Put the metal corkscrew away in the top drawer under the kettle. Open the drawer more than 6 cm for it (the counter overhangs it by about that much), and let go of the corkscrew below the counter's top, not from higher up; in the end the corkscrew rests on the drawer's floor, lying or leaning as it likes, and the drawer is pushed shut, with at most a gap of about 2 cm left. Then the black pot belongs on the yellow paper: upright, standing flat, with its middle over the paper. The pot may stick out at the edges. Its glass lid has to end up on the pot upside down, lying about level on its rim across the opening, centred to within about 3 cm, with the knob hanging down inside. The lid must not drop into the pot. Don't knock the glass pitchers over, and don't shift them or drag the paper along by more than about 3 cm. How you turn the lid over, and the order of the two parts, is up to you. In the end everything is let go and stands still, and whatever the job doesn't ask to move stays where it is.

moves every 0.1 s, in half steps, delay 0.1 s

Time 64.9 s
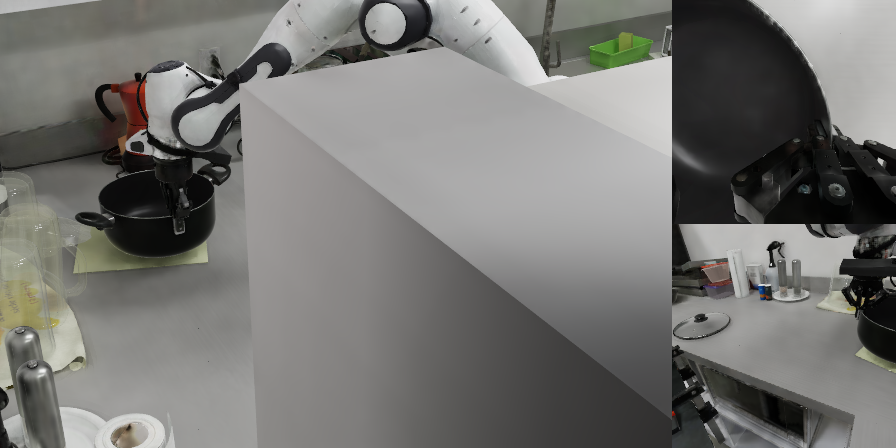C528 R421733667500600499547499412004e527615650

R494538500e482526489
R496530501
R496524501
R494516497
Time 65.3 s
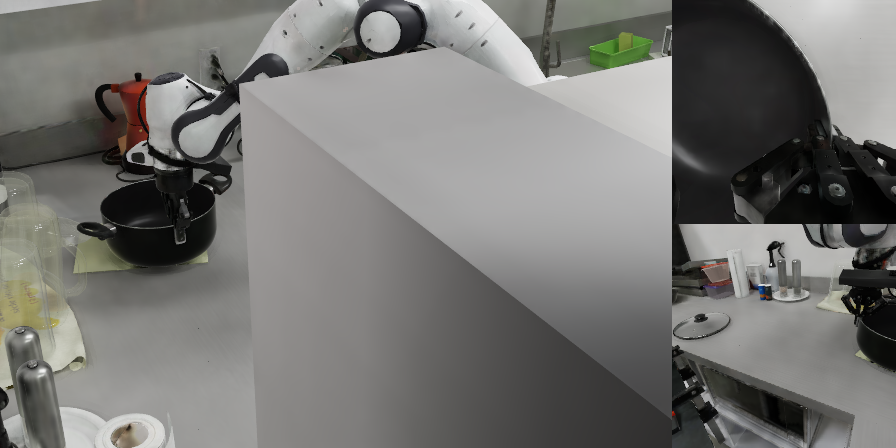C528 R421738668500600499547499412004e526618650

R496512496
R497510494
R499510496
R499510496
R499510496
R499510496
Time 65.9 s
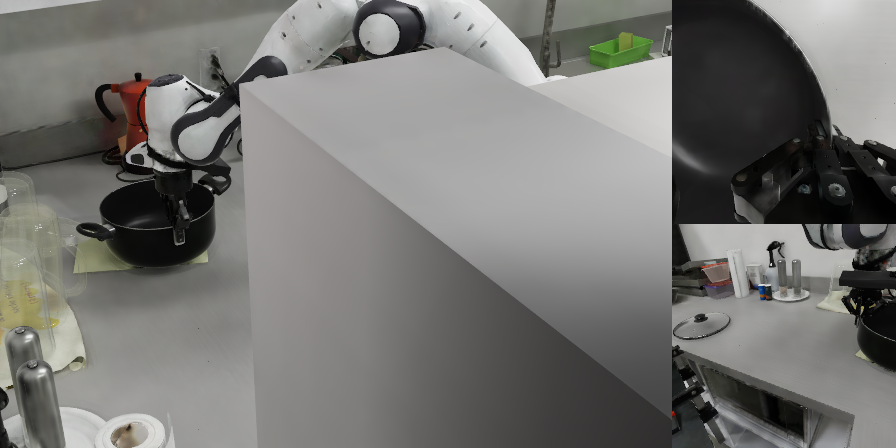C528 R421739668500600500547500412004e525619650

R500510494
R502508496
R503506497
R504506499
